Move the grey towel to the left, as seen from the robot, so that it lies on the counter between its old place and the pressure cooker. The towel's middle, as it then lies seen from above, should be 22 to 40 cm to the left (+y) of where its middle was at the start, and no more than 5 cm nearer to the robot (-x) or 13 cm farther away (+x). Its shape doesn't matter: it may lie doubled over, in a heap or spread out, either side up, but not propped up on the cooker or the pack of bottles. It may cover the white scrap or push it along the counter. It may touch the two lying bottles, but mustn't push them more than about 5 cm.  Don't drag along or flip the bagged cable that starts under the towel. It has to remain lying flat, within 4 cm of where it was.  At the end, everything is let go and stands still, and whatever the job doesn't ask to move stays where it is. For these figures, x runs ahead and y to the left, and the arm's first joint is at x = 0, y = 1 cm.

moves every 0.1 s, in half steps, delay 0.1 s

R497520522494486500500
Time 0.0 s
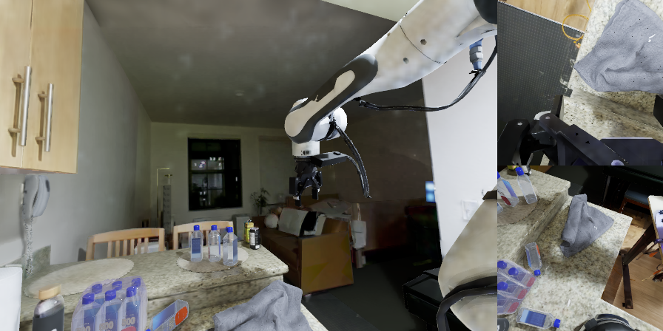C495 R552521427505597523419518444085e595448300

R495540544490472500500
R495538544490474500500
R490546560488470502500
R484548570486464502500
R484536560488470502500
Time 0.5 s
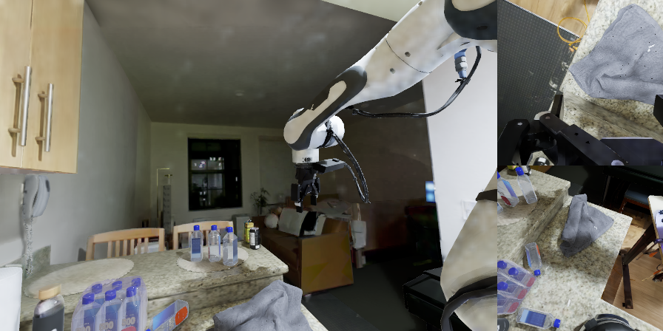C495 R552528431504598518428516433085e592447307

R484542568486466502500
R484548573486462502500
R484536562488468502500
R486544566488466502500
R484548570486462502500
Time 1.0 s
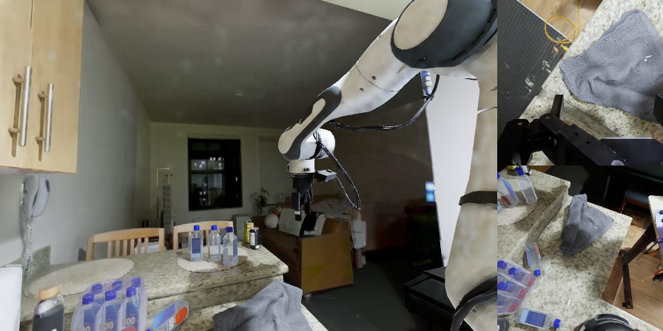C495 R551538441501600510444509417085e585448322

R486536556488468502500
R488544560486466502500
R488552562484460499500
R490538550486468502500
R490546554484466499500
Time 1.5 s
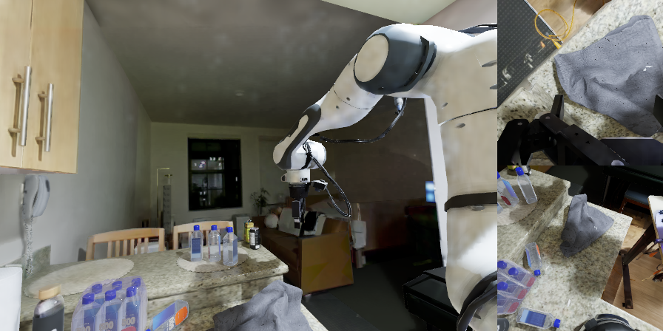C495 R549547449500600503462503408085e578450334

R492554558482462501500
R494540548486470502500
R494550552486468502500
R494560552484464501500
R493548542486470502500
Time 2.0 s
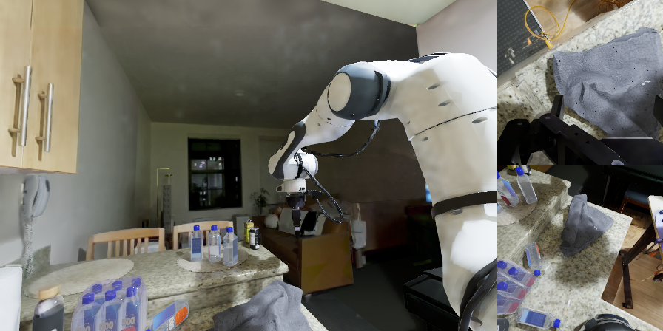C495 R549557456502600495481495402085e571456347

R490558546486468502500
R488566546484466503500
R489558542486468504500
R489568544484468503500
R491574544484464503500
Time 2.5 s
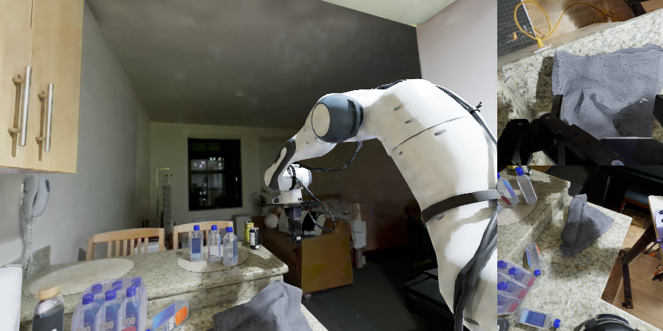C495 R549570462506599486502486401085e565466360

R489566538486468506500
R489572538484468505500
R491570536484468505500
R491564536486470506500
R493544530490478504500
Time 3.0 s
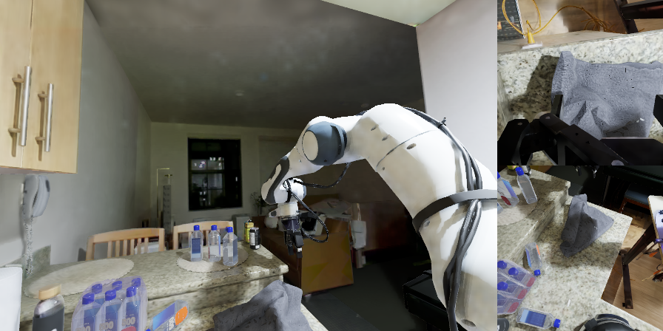C495 R548583466509597479520478405085e563475370

R493536526492480504500
R493530522492482504500
R495526520492482504500
R499524518492484502500
R501520516494486502500
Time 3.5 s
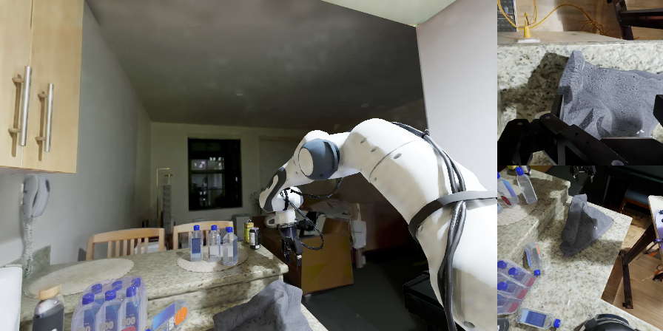C495 R547591469510597476531474409085e561484376

R501518516494488500500
R502516514496488500500
R504514514496488500500
R504514514496488500500
R504510512496490500500
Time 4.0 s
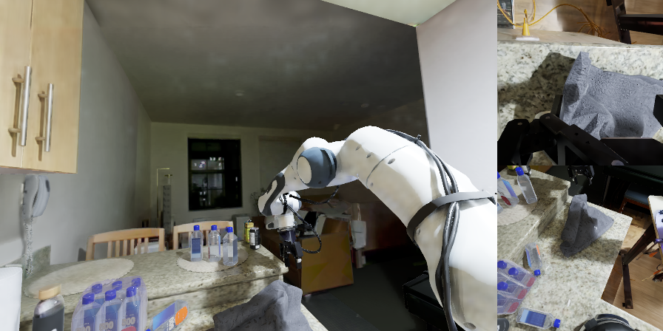C495 R546595470512596474536472411085e561488378

R504504510496492500500
R504500508496494500500
R506496506
R506496506
R506496506
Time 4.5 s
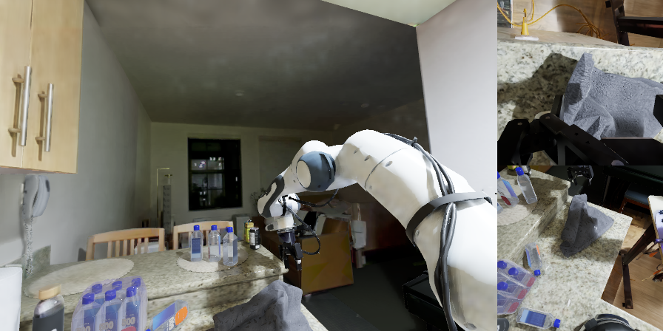C495 R546596471512596473538471412085e561490379

R504496506
R502498504
hold
hold
hold
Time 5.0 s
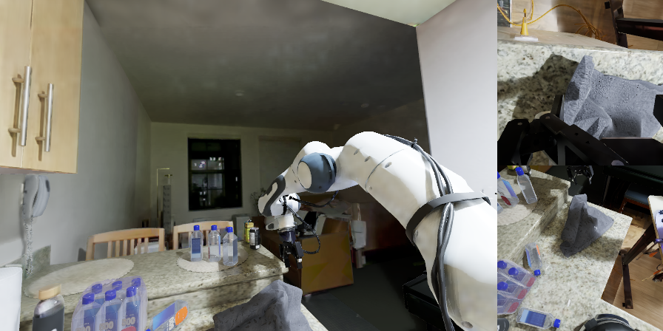C495 R547596472513595473539470413085e561491380

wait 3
R500522502
R498544504
R496568506
R496586510
R498594508
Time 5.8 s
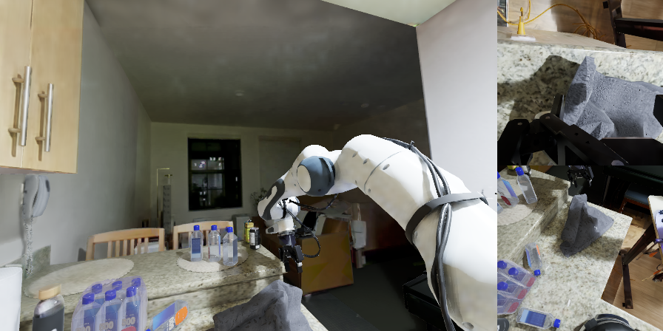C495 R547601471513595471540468414085e561494382

R502594504
R504582498506502502500
R504572494506502502500
R504552490504502502500
R502538488
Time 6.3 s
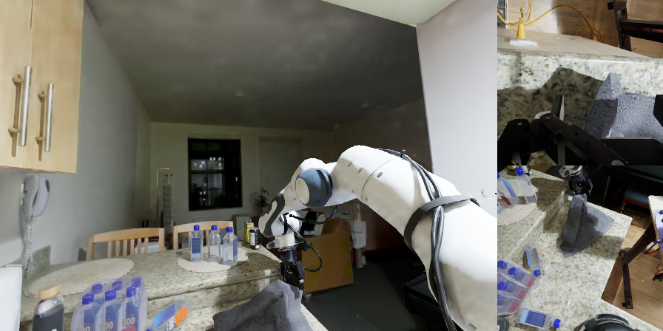C495 R548617470514595472540469414085e560501384

R502524490504502504460
R502518492504502504460
R502510494504502504460
R500506494504502502460
R500504494504502502460
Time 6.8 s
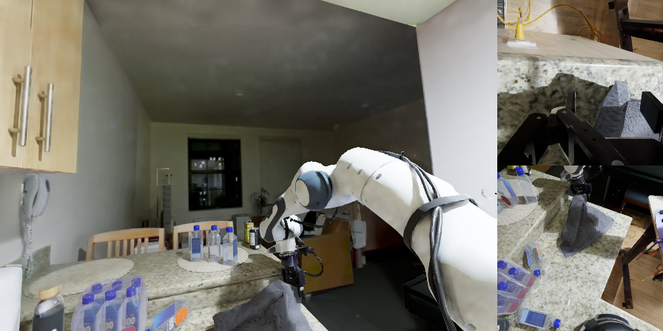C495 R548621470514595472540469414059e560502385

R498504494504502502460
R498504494504502502460
R500504494504502502465
R498486492506502504473
R498468488506502504473
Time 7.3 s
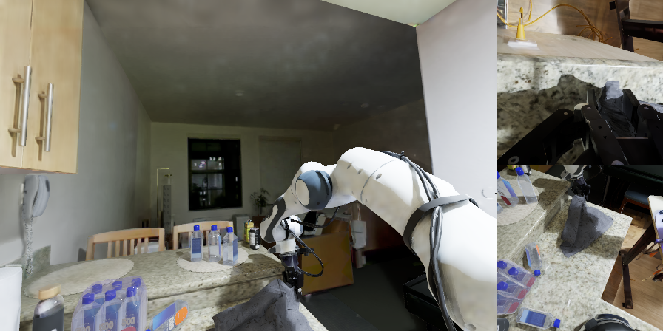C495 R548621470513595473540470413028e560500384

R497440480508502504473
R495416474508502504490
R493390460510500506490
R490372448510500506490
R486364430512498506490
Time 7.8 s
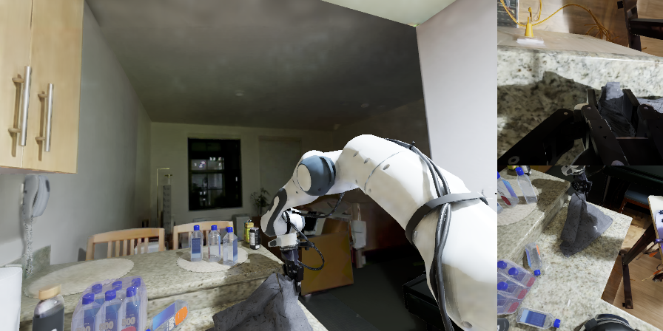C495 R547612469510597478540476412027e561491380

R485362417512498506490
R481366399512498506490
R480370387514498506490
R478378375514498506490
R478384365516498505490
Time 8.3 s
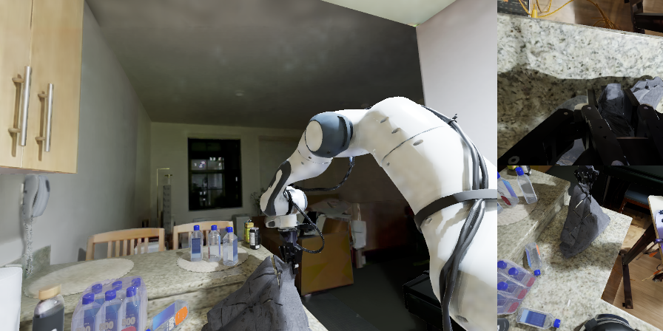C495 R542590458506599487544485411027e564470364

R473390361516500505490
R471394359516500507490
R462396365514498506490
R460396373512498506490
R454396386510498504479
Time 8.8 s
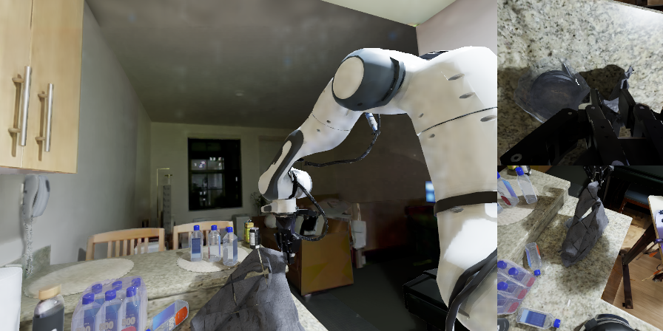C495 R534571436502600495548495412017e572453340

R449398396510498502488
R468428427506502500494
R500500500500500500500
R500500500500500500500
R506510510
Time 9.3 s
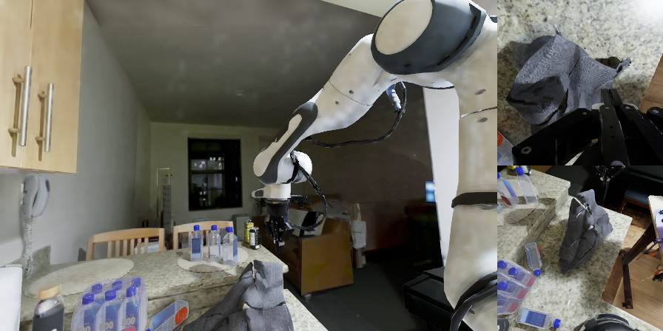C495 R526558422499600501551501414000e578448324

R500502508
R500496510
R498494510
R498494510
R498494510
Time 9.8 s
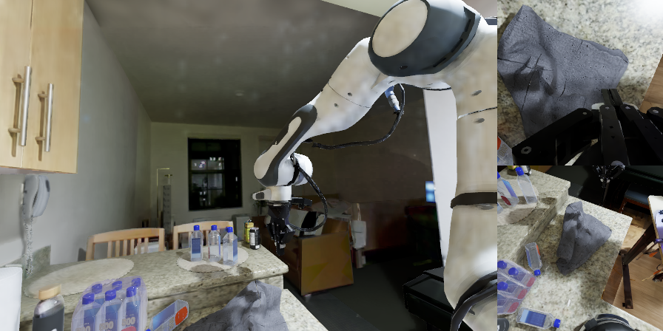C495 R526560422499600500551501414000e578448325

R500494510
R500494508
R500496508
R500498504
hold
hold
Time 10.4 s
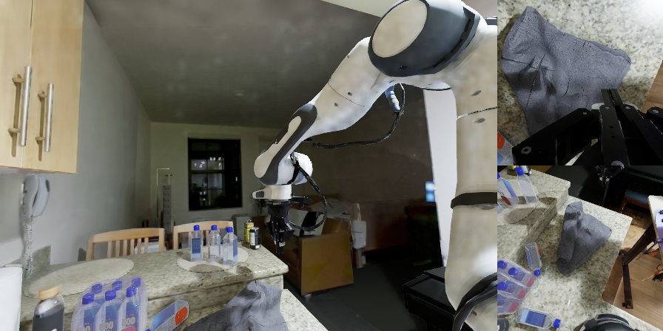C495 R526559423499600501551502414000e578448325

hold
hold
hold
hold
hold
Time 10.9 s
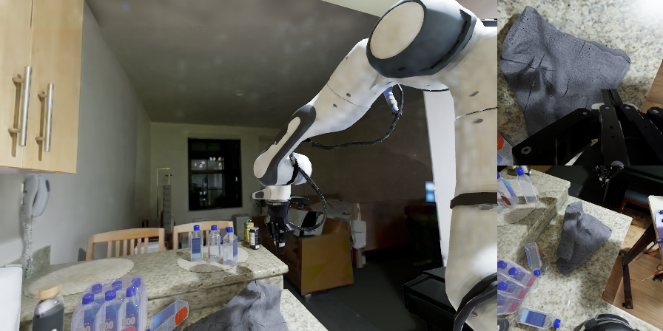C495 R526559423499600500551501414000e578448326

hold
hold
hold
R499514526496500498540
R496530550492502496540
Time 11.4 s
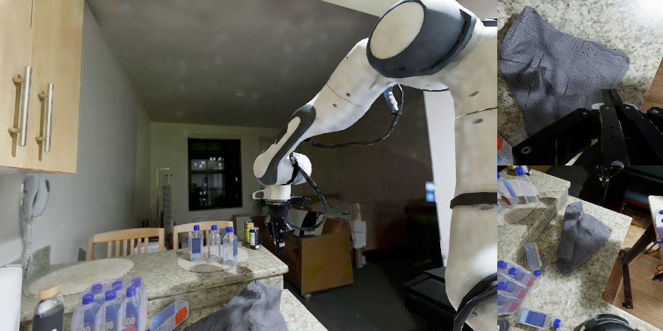C495 R526559423499600500551500414002e576449328

R494544574488502494540
R489556590484502491540
R487552578486502494540
R485556580486502494540
R485556580486504496540
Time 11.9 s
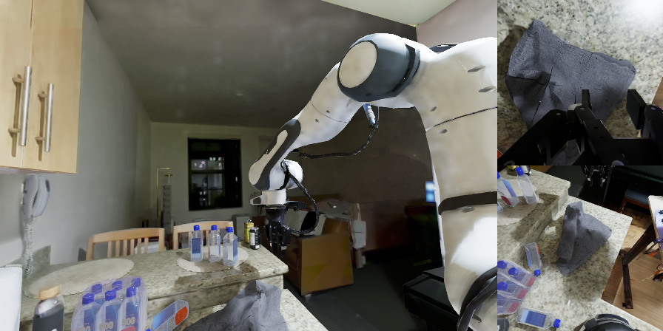C495 R526566434505600494550493414042e570453339

R486548574486504496538
R486554576486504498530
R483562577484504497521
R482564575484504497512
R480572575484504499500
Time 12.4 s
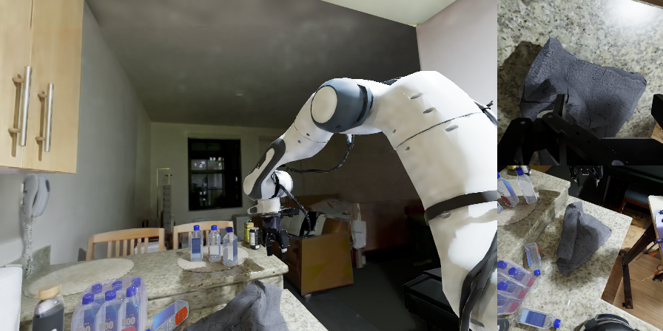C495 R526576447511598486548482414085e562464355

R478574571486504500500
R478570565486504502500
R478554549490504504500
R479544541490504506500
R479536533492504506500
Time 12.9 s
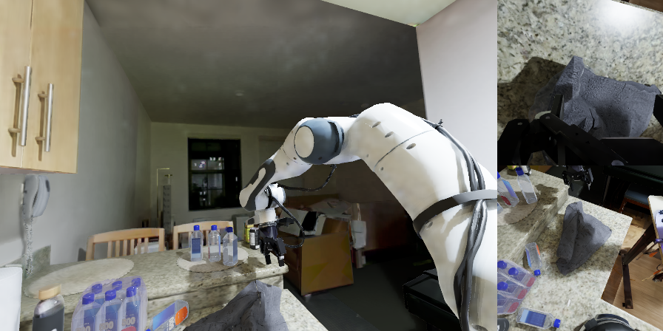C495 R525587457516597480547475415085e556477368

R479530529492506506500
R481528525494506506500
R481526521494506508500
R483526519494506508500
R483524515494506508500
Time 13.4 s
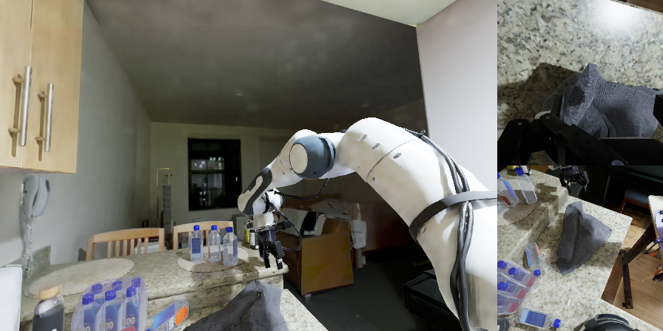C495 R525591461517596477546472416085e554484373

R483522515494504508500
R483522515494504508500
R482518511496504508500
R484514507496504510500
R484510503496504510500
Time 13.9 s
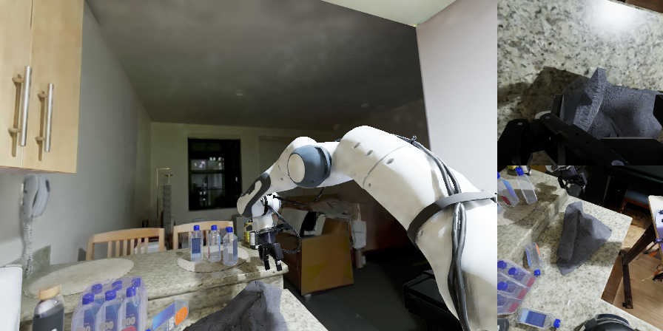C495 R525594463518595476545470416085e553489375

R486506502496504510500
R486506500496504510500
R486506500496504510500
R488506500498504508500
R492504500498504506500
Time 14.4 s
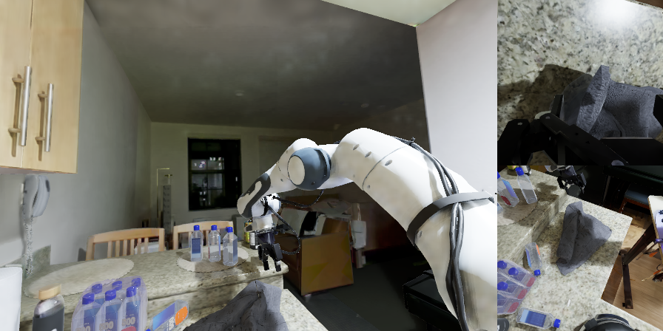C495 R524594464516595475545470416085e554490376

R496504500
R496502500
hold
hold
hold
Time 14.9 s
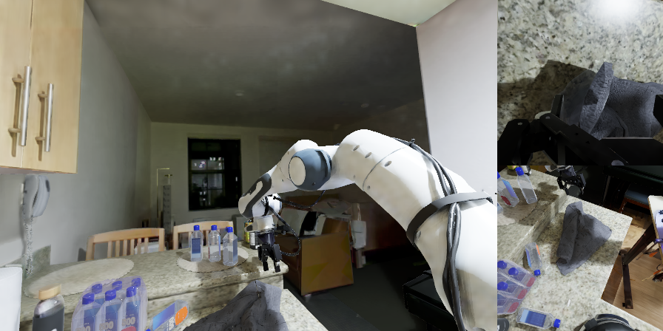C495 R523595464513596474545471415085e554490377

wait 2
R508520488510502502500
R515540478520504509500
R519566469526506511500
R524572453524508511500
R522548449516506509500
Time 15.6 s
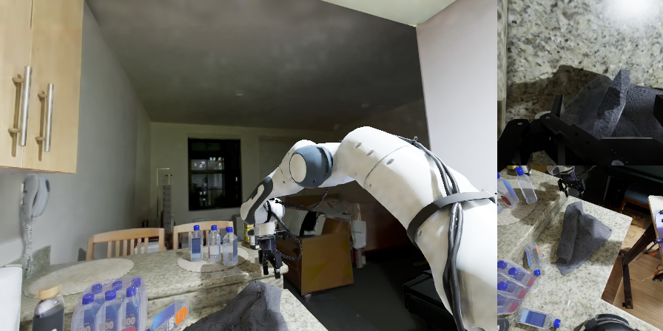C495 R523603465509598482544480413085e555488376

R516536452510504504500
R509528462506502502500
R505520470
R505518476
R505518480
